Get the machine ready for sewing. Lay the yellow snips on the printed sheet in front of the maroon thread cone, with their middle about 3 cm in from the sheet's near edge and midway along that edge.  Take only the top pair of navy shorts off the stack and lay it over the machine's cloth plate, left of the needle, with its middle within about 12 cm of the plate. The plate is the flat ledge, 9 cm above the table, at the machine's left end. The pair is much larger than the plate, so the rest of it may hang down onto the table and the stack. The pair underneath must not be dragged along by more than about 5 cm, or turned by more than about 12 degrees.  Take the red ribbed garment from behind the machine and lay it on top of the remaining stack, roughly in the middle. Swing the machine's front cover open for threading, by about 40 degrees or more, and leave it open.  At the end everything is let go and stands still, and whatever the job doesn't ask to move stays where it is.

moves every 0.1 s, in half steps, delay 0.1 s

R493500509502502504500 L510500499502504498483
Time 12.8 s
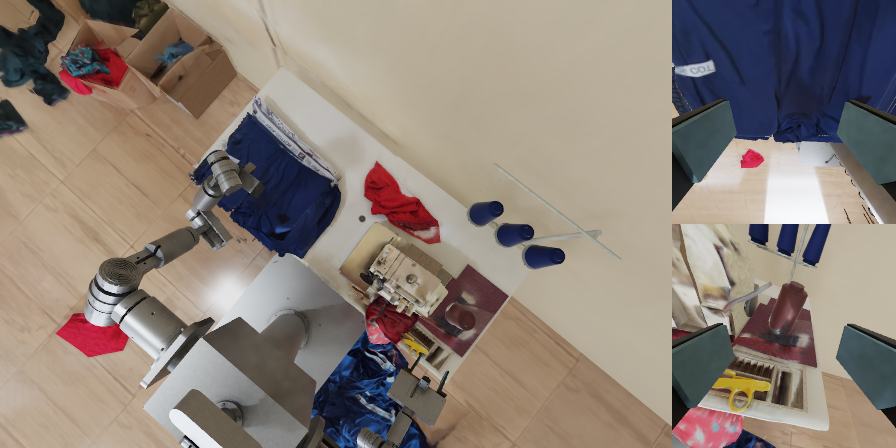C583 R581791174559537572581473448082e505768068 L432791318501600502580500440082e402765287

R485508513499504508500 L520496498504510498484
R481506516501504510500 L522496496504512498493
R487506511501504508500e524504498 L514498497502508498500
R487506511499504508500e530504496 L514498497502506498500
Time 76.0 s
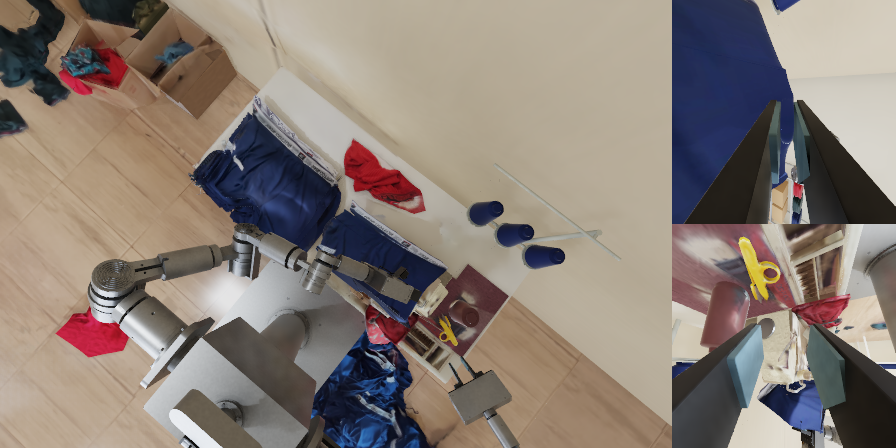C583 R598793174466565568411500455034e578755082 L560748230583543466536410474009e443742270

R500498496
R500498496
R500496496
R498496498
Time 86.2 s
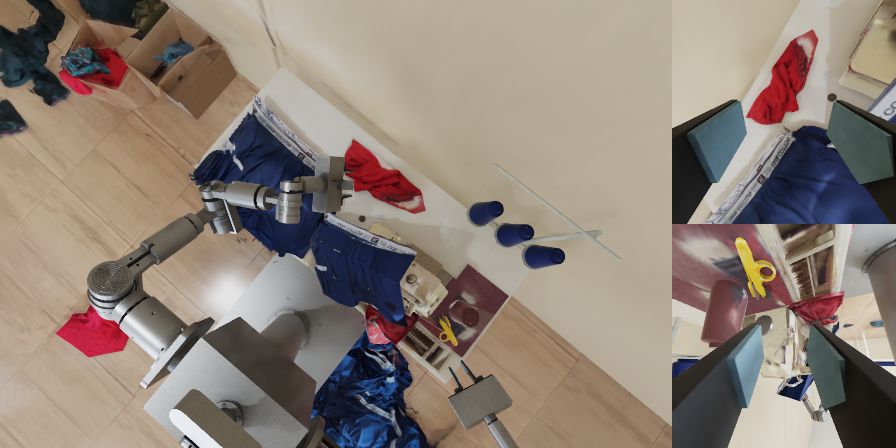C583 R597791172465564568411499455034e578754080 L514768313549584522492530405065e422737297

L499526510508508505500e501522488
L503528508508508503500
L501526510508508503500
L499526510508508503500
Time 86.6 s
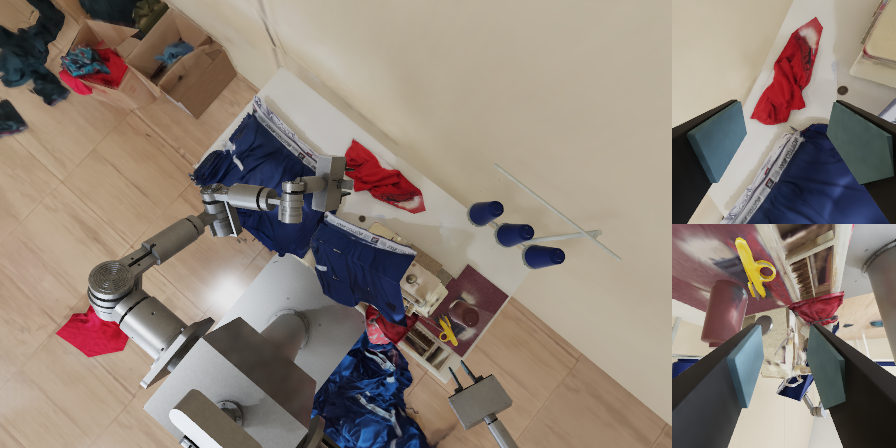C583 R597791172465564568411499455034e578754080 L514774316549584525486536408065e421740296

L501526512508508503500
L501524508506506502500e503518488
L501522508506504502500e503520484
L504526504506506502500
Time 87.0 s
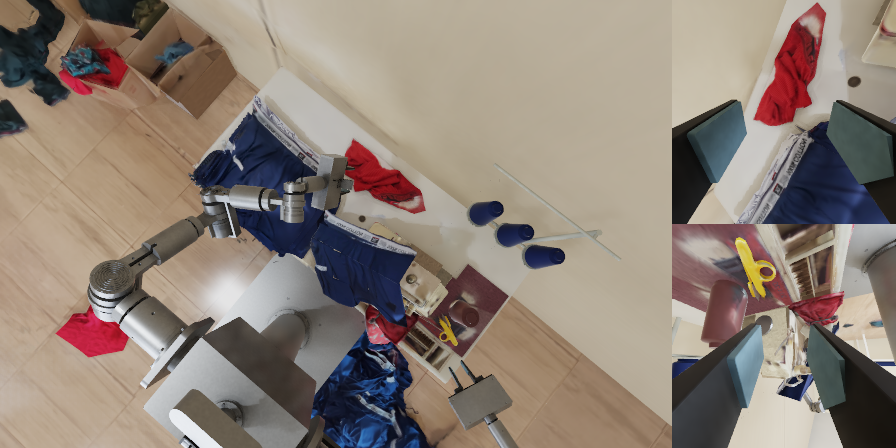C583 R597791172465564568411499455034e578754080 L514780318548583528480541411065e420743295

L502528506506508504500
L502528506506508504500
L503528508508506503500
L503528508508506503500e501522484
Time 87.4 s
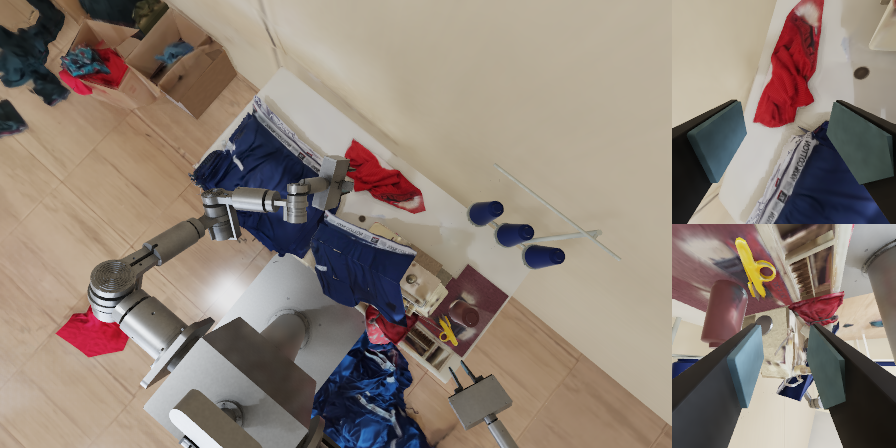C583 R597791172465564568411499455034e578754080 L515784319548583528475544414065e420745294

L502528506508508503500e501524482
L502518500
L502518504504504502500
L503522506506506502500
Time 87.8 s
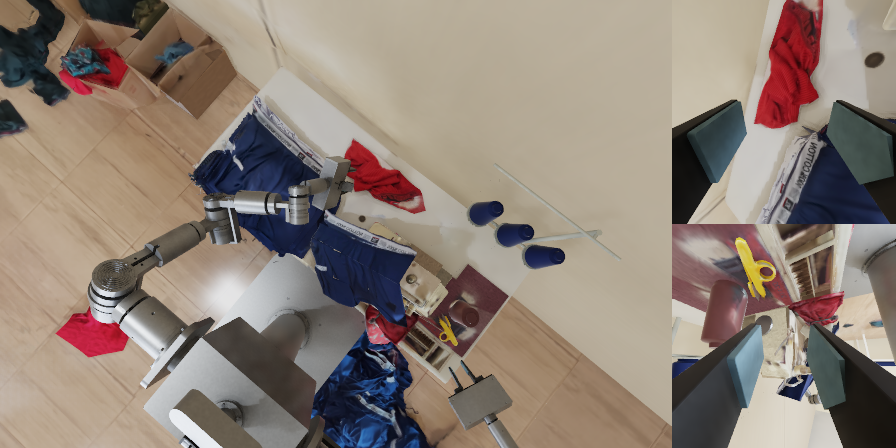C583 R597791172465564568411499455034e578754080 L515790321548582531470548418065e420748292

L503528506506506502500
L503528508508506503500
L503528508508508503500e503516486
L502526506506508502500e503516484
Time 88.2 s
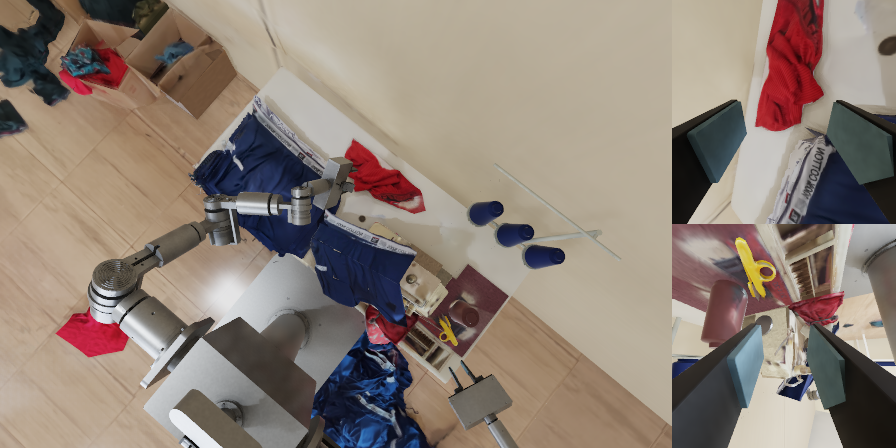C583 R597791172465564568411499455034e578754080 L516795323548581533464553423065e420750291

L502526504506506502500
L502518504504504502500
L502516502504504502500
L504516504506504502500
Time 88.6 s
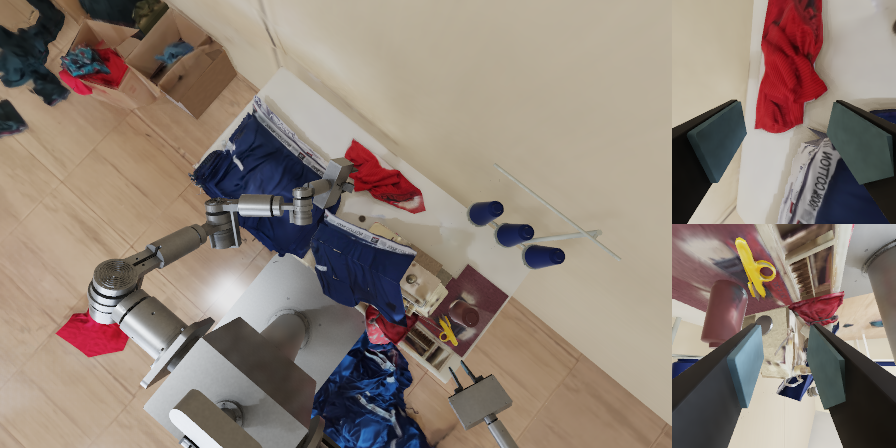C583 R597791172465564568411499455034e578754080 L516799324548581534462554425065e420752289

L502516504504504502500
L502514504504504502500
L502514504e503512488
L502514504504504500500e501512488
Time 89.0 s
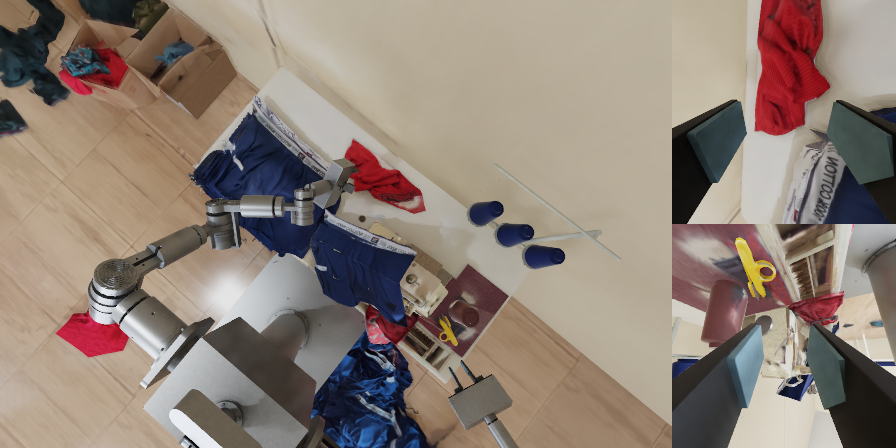C583 R597791172465564568411499455034e578754080 L517803325548580535458556429065e420753288

L502512500
L500510502502502502500
L500510502
L500508502502502500500
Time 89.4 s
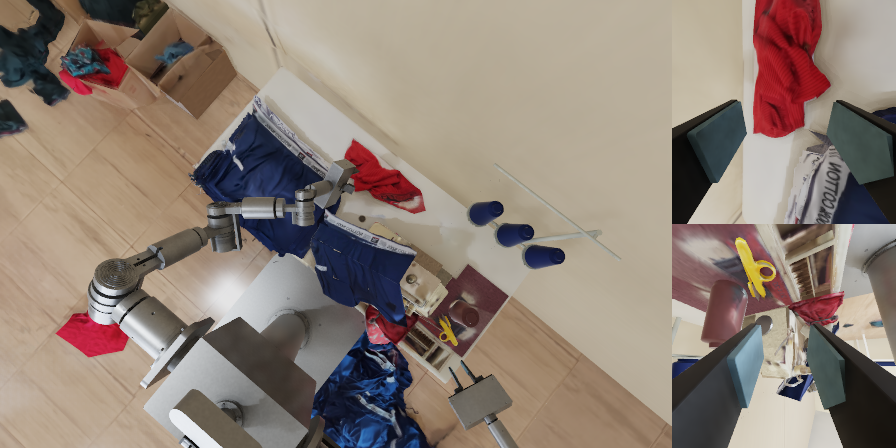C583 R597791172465564568411499455034e578754080 L517805325548580535457557430065e420754287

L502506502504504500500
L502508502
L500506502
L500506502
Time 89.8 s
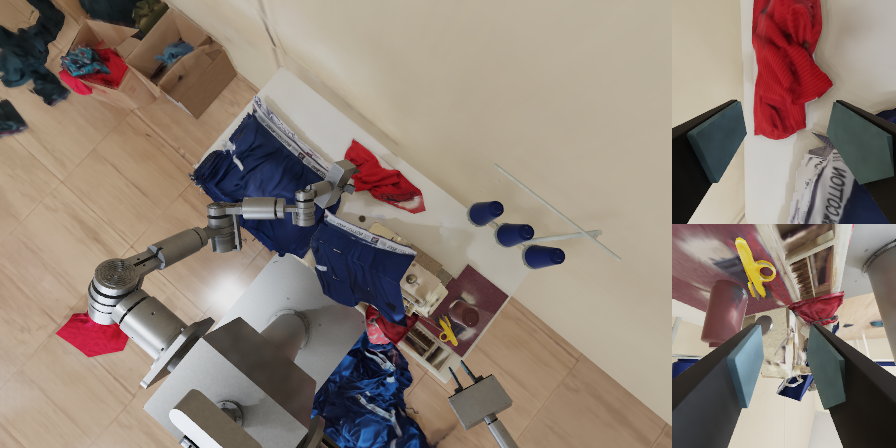C583 R597791172465564568411499455034e578754080 L518806325549580536456558432065e420754287

L502504502502502500500
L500504502
L500506500
L500506500502502502500
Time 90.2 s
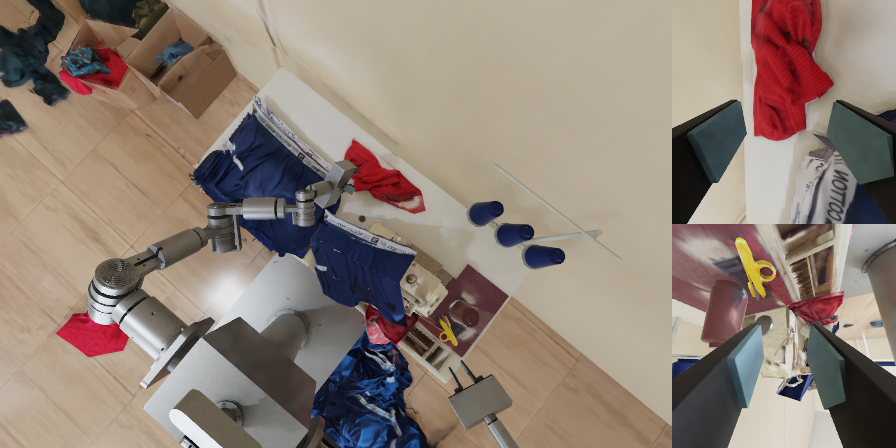C583 R597791172465564568411499455034e578754080 L518807326549579536455559433065e420754287

L500504502
L500504502
L502504500e503508490
L502504500502502500500e503508490
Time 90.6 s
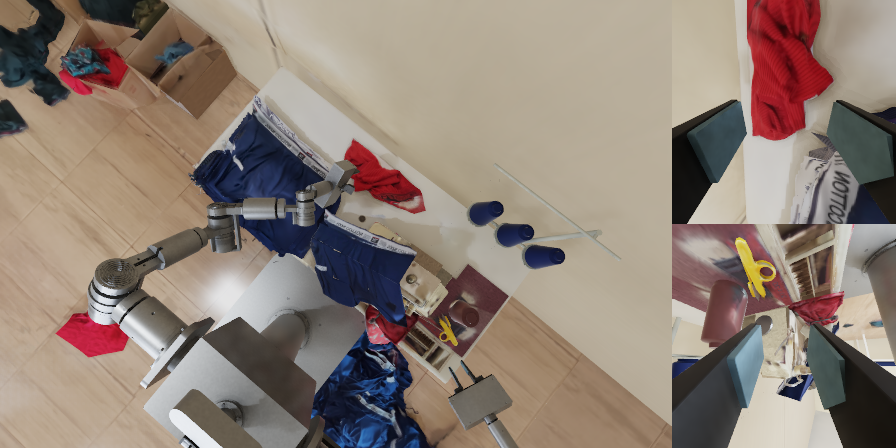C583 R597791172465564568411499455034e578754080 L518808326549579536454559434065e420754287

L500506500
L500506502
hold
hold
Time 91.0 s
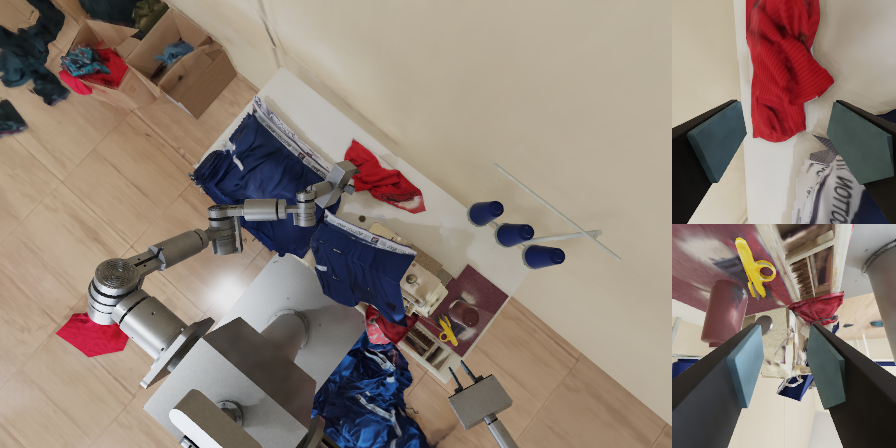C583 R597791172465564568411499455034e578754080 L518809326549579537453559434065e421755285

hold
hold
L502506500500498500484
L504510500502498500484
L504512500500498500493
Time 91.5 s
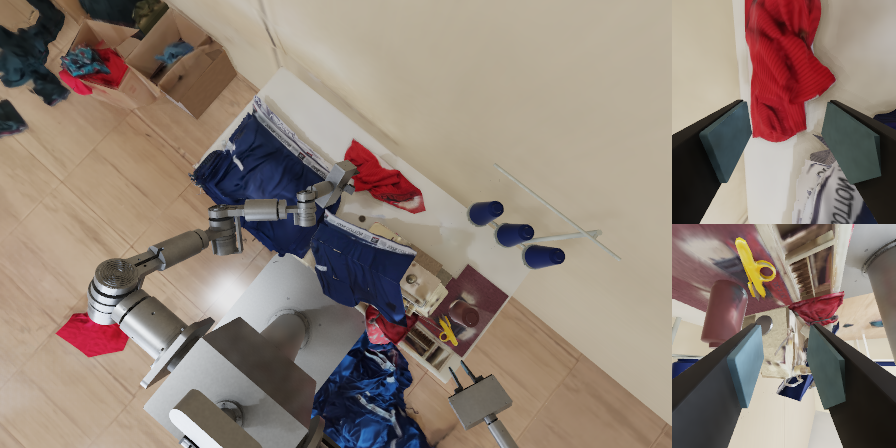C583 R597791172465564568411499455034e578754080 L518810327548579537453560435054e421755285

L502512502500496498500
L504510502
L502512500
L502508500500498500500
